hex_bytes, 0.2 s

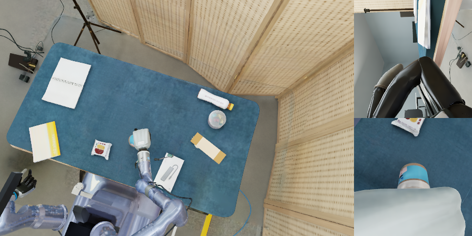R -198 1265 202, -35 93 5, -21 -13 97, 68, tips -16 87 126, -28 140 141, -29 80 83, -46 75 78, -61 73 66. L -825 1347 44, -10 3 99, -4 100 -3, 31, tips 14 93 117, 34 119 142, 31 75 86, 43 76 68, 56 77 54. Camera 1385, 0 97 25, 100 0 0

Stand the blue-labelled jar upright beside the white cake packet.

8DC78E8258546E16B7C5E8008008008008008008008008008008008008008008008027FC806800800800A31800800800800800800800800800800800800800800800
